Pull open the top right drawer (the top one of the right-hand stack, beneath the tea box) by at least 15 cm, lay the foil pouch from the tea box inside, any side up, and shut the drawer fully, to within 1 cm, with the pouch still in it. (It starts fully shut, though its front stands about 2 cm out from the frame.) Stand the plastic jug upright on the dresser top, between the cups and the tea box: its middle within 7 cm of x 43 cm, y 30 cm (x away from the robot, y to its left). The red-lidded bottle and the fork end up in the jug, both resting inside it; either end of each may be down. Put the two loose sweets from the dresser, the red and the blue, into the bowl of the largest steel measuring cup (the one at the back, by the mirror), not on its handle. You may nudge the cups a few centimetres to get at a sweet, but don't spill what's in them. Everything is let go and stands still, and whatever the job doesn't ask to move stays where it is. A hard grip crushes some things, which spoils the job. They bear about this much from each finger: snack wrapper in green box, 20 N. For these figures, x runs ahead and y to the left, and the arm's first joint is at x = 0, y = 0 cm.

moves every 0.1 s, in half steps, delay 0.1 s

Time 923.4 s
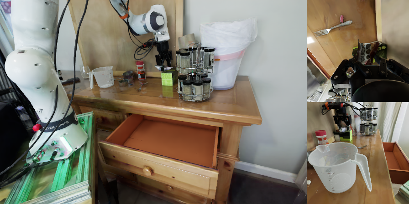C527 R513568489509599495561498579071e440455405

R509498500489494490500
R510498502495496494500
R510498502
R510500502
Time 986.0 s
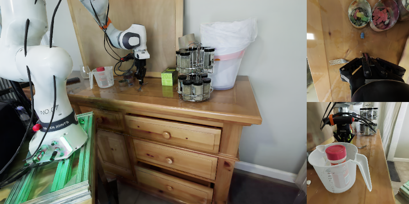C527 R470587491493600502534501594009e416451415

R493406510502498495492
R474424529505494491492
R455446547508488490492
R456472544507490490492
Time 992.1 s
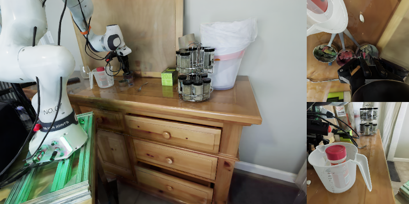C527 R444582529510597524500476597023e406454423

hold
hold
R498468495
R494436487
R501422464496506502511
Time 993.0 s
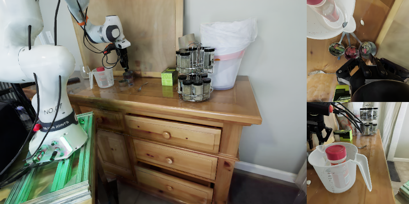C527 R444570522506598520507480598034e406448414

R529506408485532511500
R527514413485532511500
R525518420485530511500
R517512446490524507500
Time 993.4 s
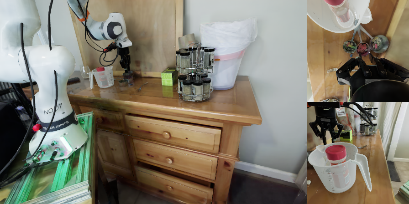C527 R447570510502599512520488597034e407445408

R514512458493522508500
R511514466494520507500
R512516468494518507500
R513514470495518504500
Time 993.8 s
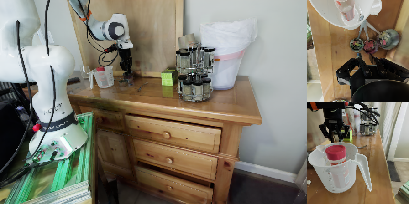C527 R449573501497600506530495595034e408445406

R513512476497516503500
R512508479496514502500
R512506483496514502500
R512506483496514502500
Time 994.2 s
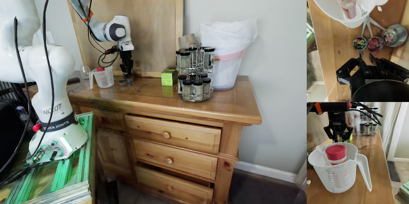C527 R450575497495600504534498594034e409445406

R513506485497514503500
R512504488499512503500
R512502492498510501500
R510500498500508500500
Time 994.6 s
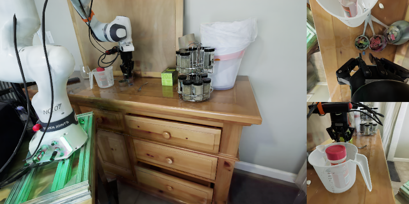C527 R450576494494600502537500593034e409445406

R509498500499506498500
R507498501499506498500
R507498501499506498500
R508498503
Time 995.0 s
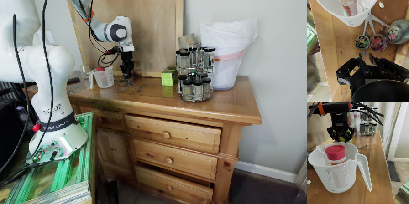C527 R450576494493600502539501592034e409445405

R508498503
R507498501
R505498502
R503498503
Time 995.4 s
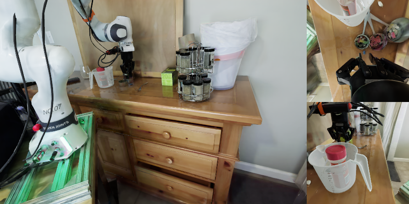C527 R451576494493600502540501591034e409445405

R503500503
R503500503
R503500503
hold
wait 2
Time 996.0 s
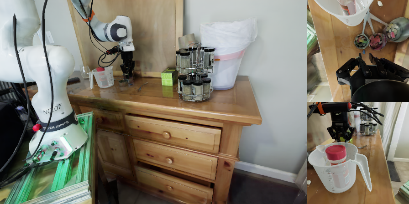C527 R451576494494600502540500592034e410445405

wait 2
R500520500
R500536500
R499536503
R500544504
R499544507
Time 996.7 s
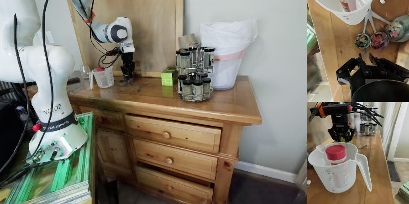C527 R452578493494600500540502592034e410445407

R498542510
R496538511505500502500
R494536511505498502500
R496532511507498501500
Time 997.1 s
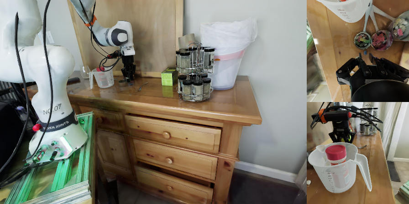C527 R452582493495600500541502591034e409447410

R495528509507498501500
R497528508505498502500
R496528506505496502500
R496524506505496502500
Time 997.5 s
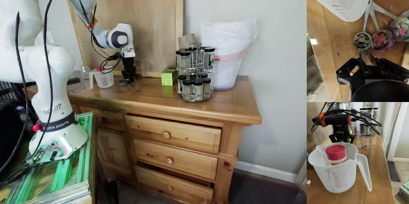C527 R452585493495600500542502591034e409448412

R496520506505496502500
R496516506506498504500
R496512506506498504500
R497512508505498502500
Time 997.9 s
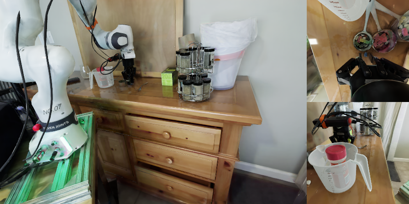C527 R452586493495600500542502591034e409448413

R499510507505498502500
R500510504
R500508500
R501504497
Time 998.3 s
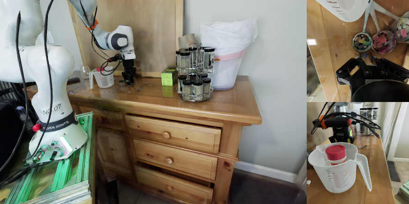C527 R451587494494600502541501591034e409448414

R499502498
hold
R497498499
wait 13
R499498498500500500467
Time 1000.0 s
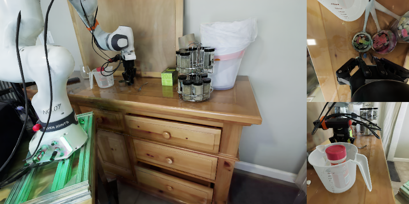C527 R451588494494600502541501591034e410449414

R499498498500500500467
R499500498500500500470
R499500498500500500480
R500500500500500500490
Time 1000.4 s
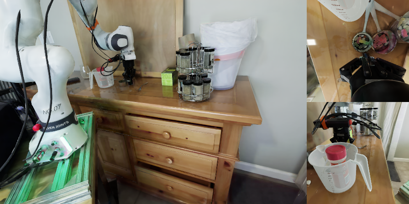C527 R451588494494600502541500591010e410448414

R500500500500500500491
R500500500500500500491
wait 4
R500470500
R500442500
R498418505501496497491
R494406507501496497491
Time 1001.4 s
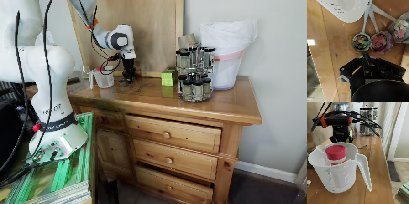C527 R451585495494600504540499592009e410447411

R484420532503488492491
R474440554508480488491
R478466549504482489491
R478482563507478486491
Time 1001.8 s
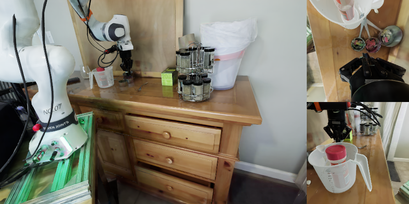C527 R450573499496600508535494593009e409444405

R480488577509474481491
R486492575509474481491
R482494585509472481491
R483496593511468480491
